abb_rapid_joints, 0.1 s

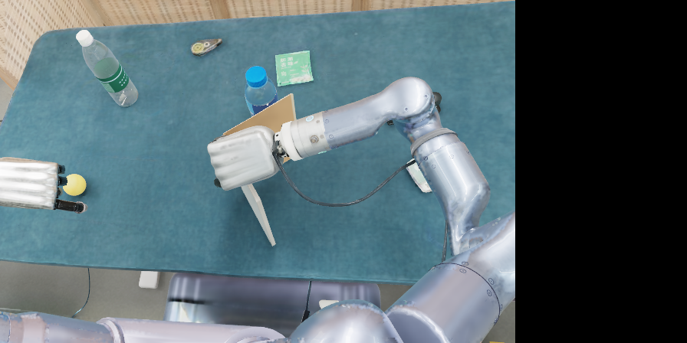R joints 38 -100 84 -73 126 78 50, 327 -25 211, 20 15 -97, -52 85 3, 5, tips -16 104 102, -36 117 130, -33 84 76, -47 88 63, -61 83 52. L joints -51 -49 27 -72 139 88 -4, 255 315 194, 0 10 -100, -3 -99 -10, 81, tips 4 83 129, 19 153 144, 24 80 83, 42 84 81, 55 82 65. Camera 3 -198 858, 43 19 -88, 10 -98 -16
T_ROB_R: MoveAbsJ [37.5,-100.2,84.1,-73.1,125.8,77.8,49.8], vmax, fine, tool0;
T_ROB_R: g_MoveTo 5.5;
T_ROB_R: Set_thumb [-15.8,104.0,102.2];
T_ROB_R: Set_index [-35.6,116.7,129.8];
T_ROB_R: Set_middle [-33.4,83.7,75.8];
T_ROB_R: Set_ring [-47.2,88.4,62.8];
T_ROB_R: Set_little [-60.5,82.6,51.8];
T_ROB_L: MoveAbsJ [-51.4,-49.3,27.5,-71.8,139.1,88.2,-4.2], vmax, fine, tool0;
T_ROB_L: g_MoveTo 81.2;
T_ROB_L: Set_thumb [4.4,83.0,129.4];
T_ROB_L: Set_index [18.5,153.3,143.9];
T_ROB_L: Set_middle [24.0,80.0,82.7];
T_ROB_L: Set_ring [41.9,83.9,80.6];
T_ROB_L: Set_little [55.2,82.2,65.3];

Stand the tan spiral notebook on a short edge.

T_ROB_R: MoveAbsJ [37.6,-100.1,83.5,-74.0,124.4,76.8,49.8], vmax, fine, tool0;
T_ROB_R: g_MoveTo 0.0;
T_ROB_R: Set_thumb [-15.9,104.0,102.3];
T_ROB_L: g_MoveTo 80.0;
T_ROB_L: Set_thumb [4.5,82.3,129.8];
T_ROB_L: Set_index [18.5,153.4,143.9];
